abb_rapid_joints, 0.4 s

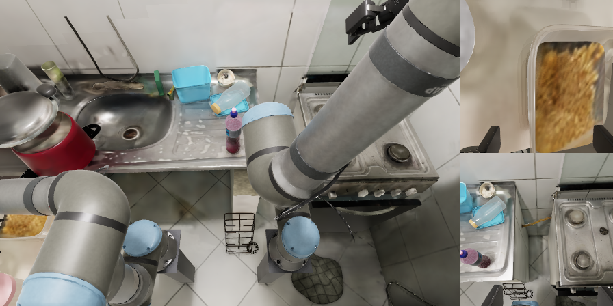R joints 3 -107 32 -16 -63 -86, 263 -313 669, 48 -1 -88, -1 -100 1, 88. L joints 175 -96 111 -104 -110 -7, 1 681 183, 36 -4 -93, 93 5 36, 88. Camera -196 -25 981, 53 0 -85, 0 -100 0
T_ROB_R: MoveAbsJ [3.3,-107.4,32.0,-15.9,-62.7,-86.4], vmax, fine, tool0;
T_ROB_R: g_MoveTo 87.6;
T_ROB_L: MoveAbsJ [174.8,-96.0,111.4,-103.8,-110.4,-7.4], vmax, fine, tool0;
T_ROB_L: g_MoveTo 87.6;

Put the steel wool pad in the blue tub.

T_ROB_L: MoveAbsJ [171.3,-97.3,110.7,-101.9,-109.8,-10.7], vmax, fine, tool0;
T_ROB_L: g_MoveTo 87.4;
